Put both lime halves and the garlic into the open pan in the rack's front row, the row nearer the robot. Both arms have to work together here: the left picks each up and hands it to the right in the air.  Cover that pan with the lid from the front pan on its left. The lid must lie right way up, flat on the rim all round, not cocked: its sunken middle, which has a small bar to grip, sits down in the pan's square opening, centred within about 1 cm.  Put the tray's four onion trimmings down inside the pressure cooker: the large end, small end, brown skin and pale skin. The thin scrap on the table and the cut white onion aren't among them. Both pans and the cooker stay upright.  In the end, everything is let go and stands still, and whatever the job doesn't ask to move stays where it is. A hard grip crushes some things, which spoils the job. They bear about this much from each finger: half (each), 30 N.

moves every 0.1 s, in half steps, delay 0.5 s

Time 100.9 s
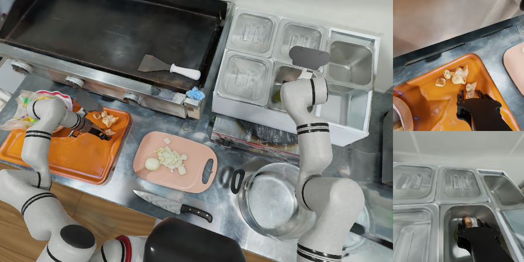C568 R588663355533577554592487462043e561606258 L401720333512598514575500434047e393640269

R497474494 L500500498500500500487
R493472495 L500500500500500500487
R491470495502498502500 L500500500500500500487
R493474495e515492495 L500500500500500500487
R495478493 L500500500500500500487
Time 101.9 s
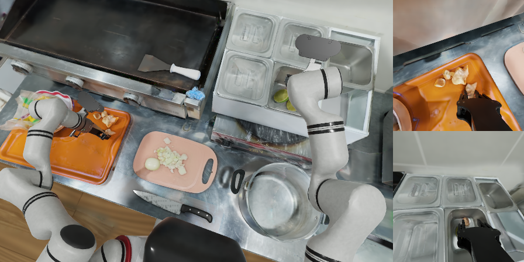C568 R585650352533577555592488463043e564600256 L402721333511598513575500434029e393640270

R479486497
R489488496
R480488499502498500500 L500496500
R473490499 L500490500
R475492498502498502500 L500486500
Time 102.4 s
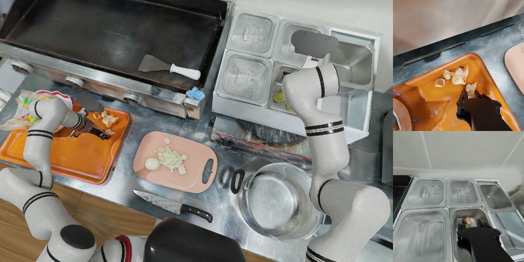C568 R581646352532576556592489463043e564598256 L402721333512598513575500434029e393640270

R478492500 L498486502
R478494500502498502500 L498482500
R476494500 L500474500
R474494500502498502500 L498472502
R476494500 L498476500
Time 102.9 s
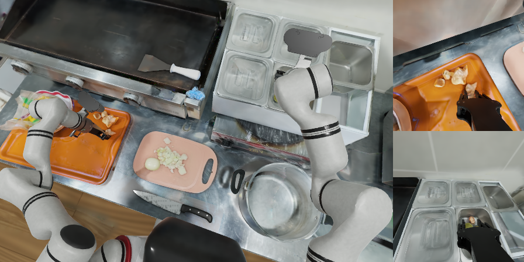C568 R574642352530575559593490465043e564597256 L402721333511599513575500434029e393640270

R476496500502498500494 L498476500
R474496500502498502494 L500474502
R474496500502498502487 L498472500
R476496500502498502489 L500474502
R473496499502498500492 L498484502
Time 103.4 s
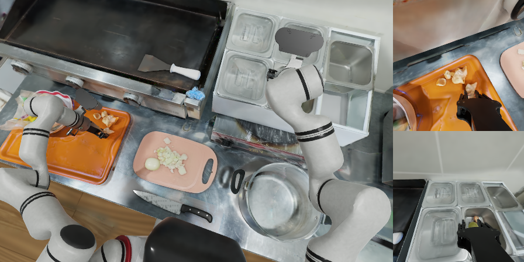C568 R567641352528574561594493466043e563597256 L402716333511599513575500434029e392638270

R473496499502498500500 L500492502
R471494499 L500496500
R477494498502498502500 L500496500
R475494498 L498496500
R477494498
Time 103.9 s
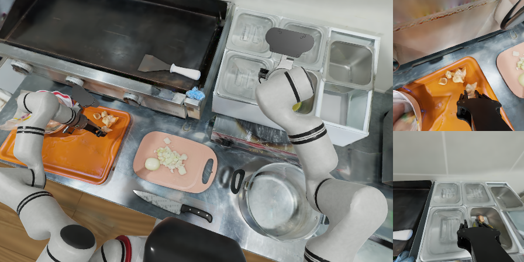C568 R560640352525573563595495468029e561597256 L401711332511599513575500434029e391636270

R473492499502498502500
R475492498
R482496499
R480498501502500502500
R476500502
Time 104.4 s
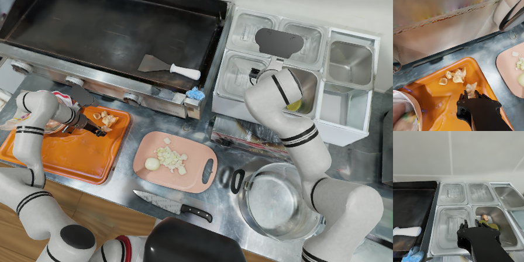C568 R553638352524573564595496469028e559597256 L402711333511599513575500434029e391635270

R480498501502498500500
R482498501
R489504504
R493508505502498502500
R497510507
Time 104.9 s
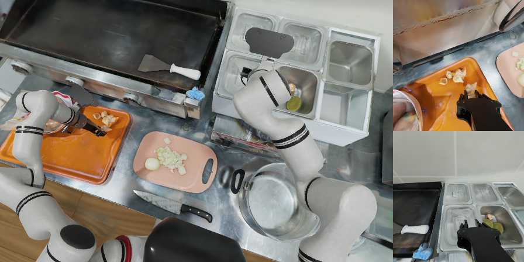C568 R547637352522572566596498471028e557596257 L401710333511599513575500434029e391635270

R501510506
R499510506
R497510505
R499508504
R499508504
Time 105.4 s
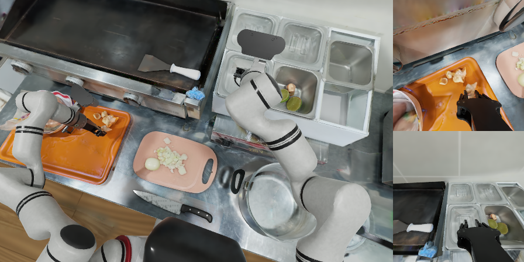C568 R543638353520571567596499473028e555597257 L401710333511599513575500434029e391635270

R499508504
R501508504
R503508506
R503508506
R505510505
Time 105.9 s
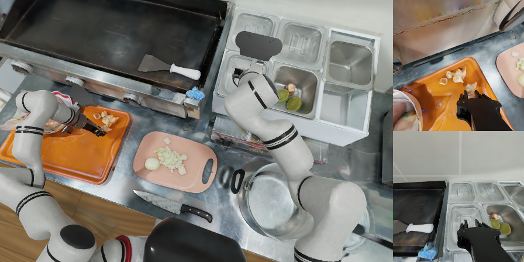C568 R542640354519571567596500473028e555598258 L401710333511599513575500434029e391635270

R505510505
R507510503
R504506501
hold
hold
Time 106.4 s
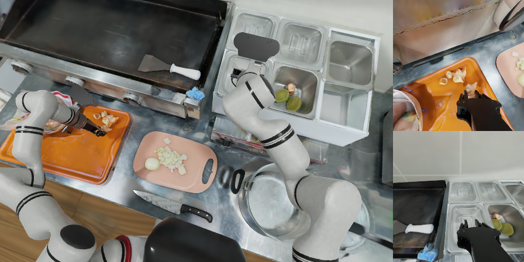C568 R541642355519571568596500473028e554599258 L401710333511599513575500434029e391635270

hold
hold
hold
hold
hold
